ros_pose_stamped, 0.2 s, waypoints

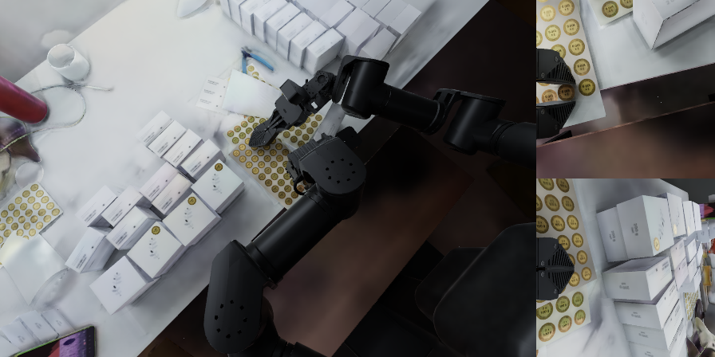R 556 49 24, 18 83 -53, 97 -25 -6, 0. L 371 25 24, 0 -1 -100, -97 23 0, 20. Camera 341 207 763, 15 -15 -98, -70 -71 0
right_pose: {position: {x: 0.5562, y: 0.0491, z: 0.0237}, orientation: {x: -0.701, y: -0.524, z: -0.367, w: 0.317}}
right_gripper: {position: 0.0000}
left_pose: {position: {x: 0.3709, y: 0.0245, z: 0.0243}, orientation: {x: 0.621, y: -0.784, z: 0.005, w: 0.003}}
left_gripper: {position: 0.0202}

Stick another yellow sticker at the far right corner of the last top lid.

right_pose: {position: {x: 0.5563, y: 0.0493, z: 0.0235}, orientation: {x: -0.700, y: -0.524, z: -0.367, w: 0.317}}
left_pose: {position: {x: 0.3711, y: 0.0248, z: 0.0632}, orientation: {x: 0.621, y: -0.783, z: 0.003, w: 0.005}}
left_gripper: {position: 0.0153}
